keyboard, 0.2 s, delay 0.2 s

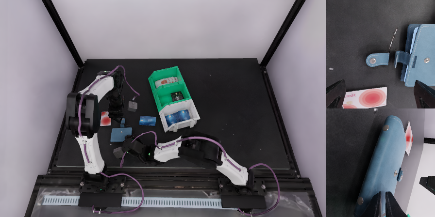R -196 939 393, -54 51 67, -33 -86 39, 4. L -242 902 505, 0 98 -17, 6 -17 -98, 72. Camera 970, -2 86 51, 100 2 0

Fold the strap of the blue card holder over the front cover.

R> a1 s2 L> f10 s6 k1 x2
